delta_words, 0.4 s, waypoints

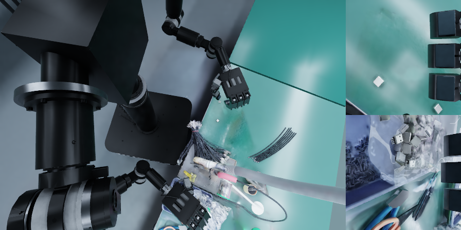R 94 849 -160, 6 97 -25, -19 26 95, 63, tips -113 -56 137, -122 -128 137, -98 -148 138, -74 -167 130. L 275 816 358, 2 99 12, 84 5 -55, 31, tips -112 68 129, -100 102 127, -78 123 128, -54 140 120. Base. Camera 920, 0 95 32, 100 0 0

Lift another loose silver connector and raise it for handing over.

R left 3 away 1 tipaway 8 cw 23 tipleft 2 close 22t500494496i514517496m513518496r512518496 L close 1t500501500i500500500m500500500r500500500 B500500500
